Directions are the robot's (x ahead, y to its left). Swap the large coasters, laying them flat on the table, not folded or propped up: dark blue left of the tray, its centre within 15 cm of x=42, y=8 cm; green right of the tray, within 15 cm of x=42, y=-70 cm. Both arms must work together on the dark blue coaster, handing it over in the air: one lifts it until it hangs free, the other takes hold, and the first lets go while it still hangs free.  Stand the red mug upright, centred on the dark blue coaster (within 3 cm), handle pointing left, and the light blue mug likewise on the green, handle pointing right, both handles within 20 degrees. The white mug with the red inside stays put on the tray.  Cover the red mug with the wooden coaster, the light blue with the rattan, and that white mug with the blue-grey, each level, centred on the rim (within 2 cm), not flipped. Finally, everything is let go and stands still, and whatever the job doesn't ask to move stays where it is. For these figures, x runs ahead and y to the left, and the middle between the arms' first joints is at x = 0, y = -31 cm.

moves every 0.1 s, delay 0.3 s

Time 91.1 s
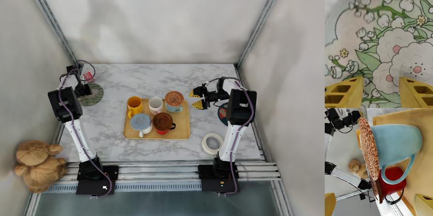C559 R542707391406535504534593486079 L379738422491596525595500532036

R553510512494546477489 L565504504496514498500
R556508511493547477493 L561504503495513498500
R558504509492547478488 L558504502496512499500
R559503507491547479492 L558503503497512499500
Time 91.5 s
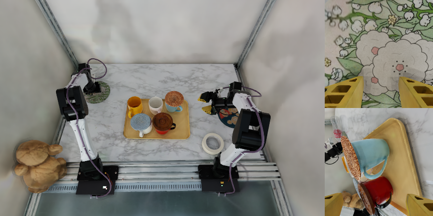C559 R554708386424557532547582466064 L394738429493595530598501519035

R561504504489548482489 L559503504498512499500
R562505501487549484493 L560504505499512499500
R562504497485549486493 L560504506499512499500
R561503493483549489500 L559505508500512499500
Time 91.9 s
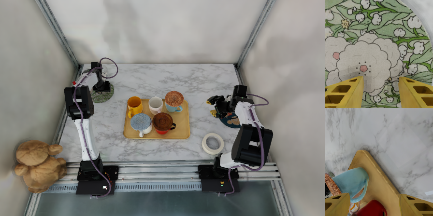C559 R568711384454576546542564436049 L410738431496595531600502508035

R561500492482549491500 L560505509501512498500
R561499493482549492500 L560504508501512498500
R559504490480549494500 L560504507502512498500
R557506486479548495500 L561504507503512498500
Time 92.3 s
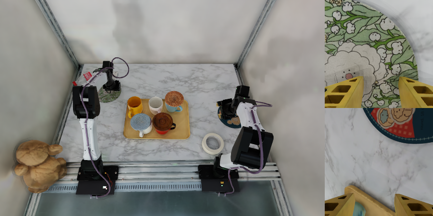C559 R582715381482589542516545412041 L425738435500594533600502496035

R542503489486536495500 L562505507504512498500
R527499493492523495500 L562505508504511498500
R515496496497513495500 L562505508505511497500
R512494501500508495500 L562505507505511497500
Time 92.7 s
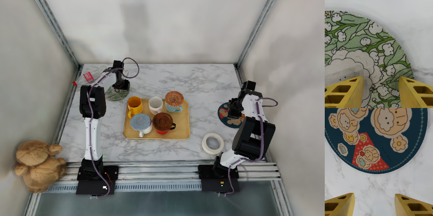C559 R597717379499597525478525406041 L440737438504593538599502486035

R512495504501506494500 L561504506505511497500
R511495505502505494500 L562505506505511497500
R510496505502504495500 L563504505506511496500
R507497505502503496500 L563504504506511496500
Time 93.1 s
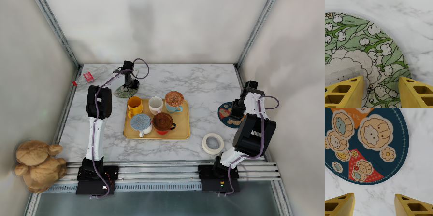C559 R600717376502598519467519407041 L455737442509589544597502476035

R505497505502502498500 L556503501505509496500
R503498505 L548503500504508497500
R502498505 L542504498503507497500
R501500503 L539504499503506497500
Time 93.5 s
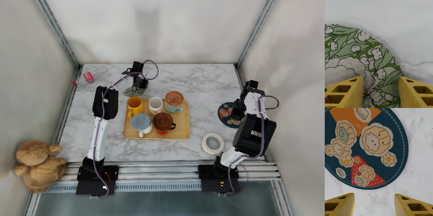C559 R602717376507598518464519409041 L471737445516585550594502467035

R500500503 L546504500505508496500
R500500502 L555504499507509496500
L557505498507509495500
L555506496506509496500
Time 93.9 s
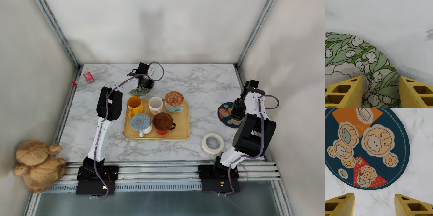C559 R602716377507598519463520409041 L480737447521581554593502463035

L550504496504508496500
L546504495503507496500
L535504494501506497500
L526504492500505498500
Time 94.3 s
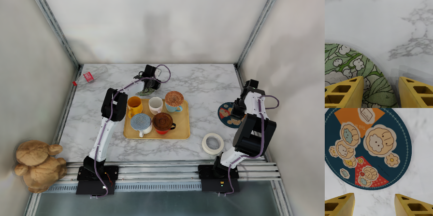C559 R603716377508598519463521409041 L492737449527575560590502456035

L519504492498504499500
L517504492498503499500
L517503492498503499500
L517504491498503499500
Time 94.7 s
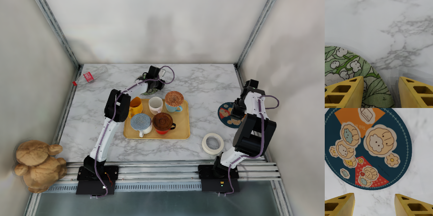C559 R603716377508598519463521409041 L498737449530572562589502454035

L515488491498503499500
L511474492497502499500
L505459495
L499446500
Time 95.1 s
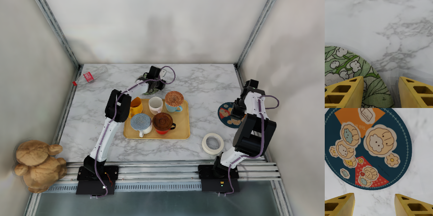C559 R603716377508598519463521409041 L500737449532572562588502452035

L495437504502498499500
L493434504502497499500
L493445503502497499500
L493458503503497499500
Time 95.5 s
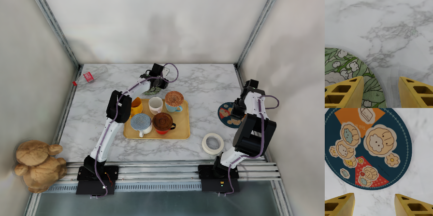C559 R603716377508598519463521409041 L504731446533575557586500449035

L492477501501497499500
L492483501
L493481503502497499500
L494479504503497498500
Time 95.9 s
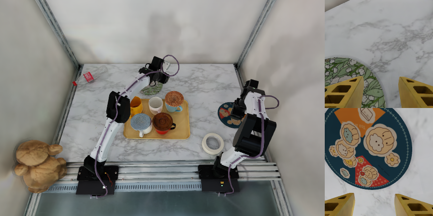C559 R603716377507598520463521409041 L504720447534574558586501449035

L495478505504497498500
L495479506504497498500
L496479505504498498500
L497479504504498498500
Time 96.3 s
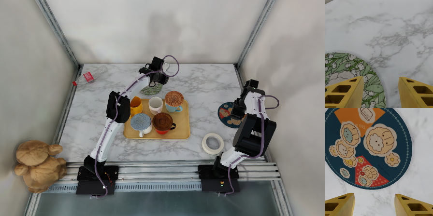C559 R603716377507598520463521409041 L504721446533576556586500449035

L498480504504499499500
L499482503504499499500
L499489503
L500496502
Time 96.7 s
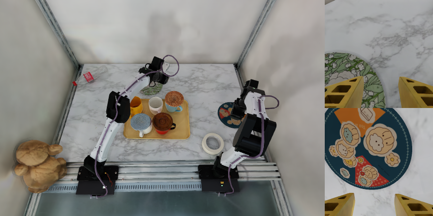C559 R603716377507598520463521409041 L504720446533575557586500450035

L499502502
L500504501
L500503501
L500503501
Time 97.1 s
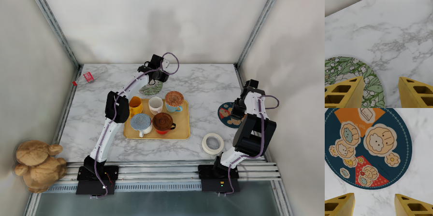C559 R603716377507598520463521409041 L504715446534573559587500450035

L500503501
L500503501
L500503501
L500504500
L500504500
R500514494497500501500 L500504500
R500527489494501502500
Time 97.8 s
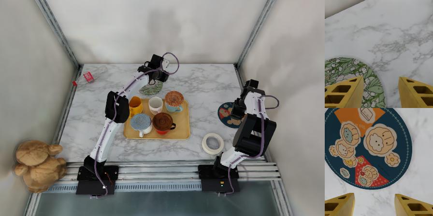C559 R603716377507598520463521409041 L504715447534573559587500450035

R500539484492501503500
R501543482491502504500
R503537485493502503500
R503531490495501502500
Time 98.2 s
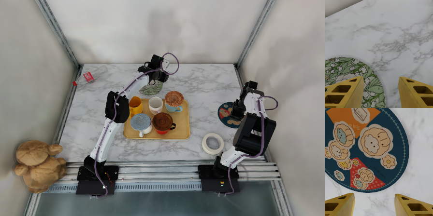C559 R602720375506599516463517409041 L504716447534573559587500450035

R502522495
R502517498
R501512500
R501510499
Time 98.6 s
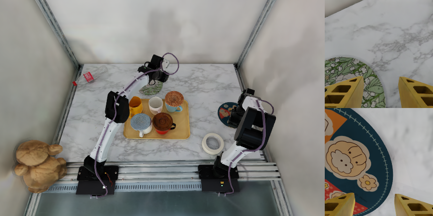C559 R602732371503600507461508408041 L504716447534573559587500450035

R501510498
R500509498
R500510497
R500510497
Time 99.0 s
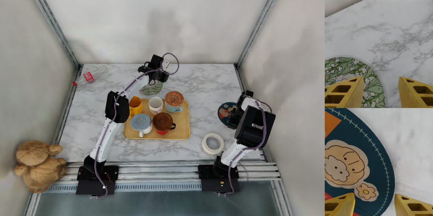C559 R603735371503600508462508408041 L504716447534573559587500450035

R499508497
R499506496
R499506496
R499506495
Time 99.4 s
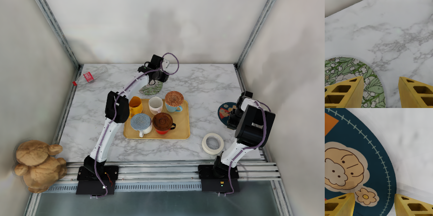C559 R603737371503600508462509408041 L504716447534573559587500450035

R499506495 L500502500
R499506495 L500503499
R499506495 L499503499
R499506495 L499504499
